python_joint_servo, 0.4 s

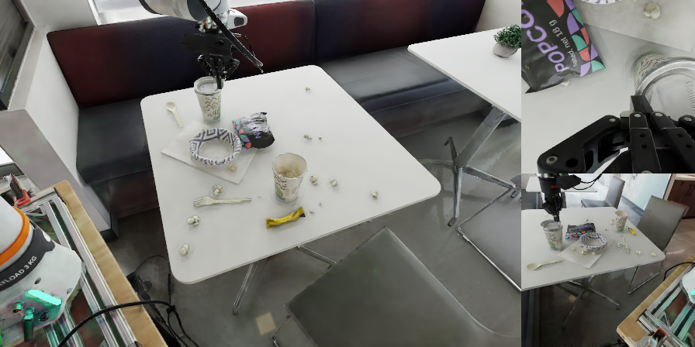R joints 21 33 2 -101 -2 135 -13, 611 251 136, 0 -1 -100, -58 81 0, 2. Camera 173 -435 624, 44 49 -75, 75 -66 1
arm.servo_j([0.360, 0.569, 0.034, -1.767, -0.031, 2.353, -0.232])
arm.gripper.move(0.002)

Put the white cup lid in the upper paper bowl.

arm.servo_j([0.329, 0.406, 0.025, -1.898, -0.017, 2.323, -0.274])
arm.gripper.move(0.000)
